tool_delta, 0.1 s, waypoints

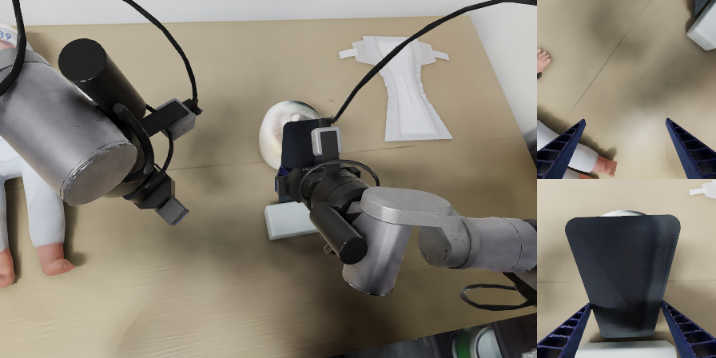R 171 614 261, -14 71 69, 98 0 19, 88. L -94 542 181, 17 97 19, 75 0 -67, 102. Camera 709, 15 93 35, 99 -16 0

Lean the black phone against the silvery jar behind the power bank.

R495499502500500500459 L499499499500500500501
